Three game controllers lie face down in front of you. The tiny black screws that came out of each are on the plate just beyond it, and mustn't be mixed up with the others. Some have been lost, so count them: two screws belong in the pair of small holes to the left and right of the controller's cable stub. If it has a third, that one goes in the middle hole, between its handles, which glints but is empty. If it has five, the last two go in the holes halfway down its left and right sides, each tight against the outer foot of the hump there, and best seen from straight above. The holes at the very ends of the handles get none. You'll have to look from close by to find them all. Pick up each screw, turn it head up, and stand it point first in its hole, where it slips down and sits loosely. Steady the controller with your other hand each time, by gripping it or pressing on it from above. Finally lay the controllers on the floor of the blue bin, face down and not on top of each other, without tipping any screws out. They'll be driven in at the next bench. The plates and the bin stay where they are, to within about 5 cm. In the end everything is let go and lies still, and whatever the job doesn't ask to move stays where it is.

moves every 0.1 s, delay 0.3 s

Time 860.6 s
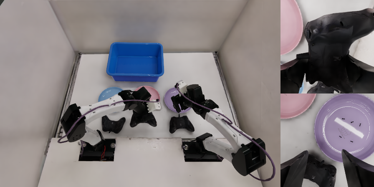C561 R556712355461572558584500555064 L503716335542591504517497401074

L486447520503482497490
L485448524503482497490
L485453528504482497490
L485459529503483497490
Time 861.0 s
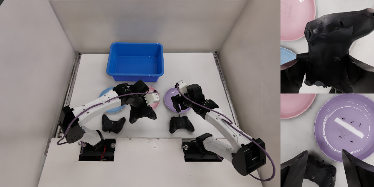C561 R556712355461572558584500555064 L500702339541590513534498406074

L487468528502485498490
L488473526502487499490
L490474526502487499490
L490474526503487498490
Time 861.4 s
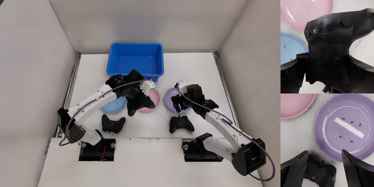C561 R556712355461572558584500555064 L496692346540589522549499413074

L489473528503487498490
L488475530504486498490
L488475532504486498490
L487477533504486498490
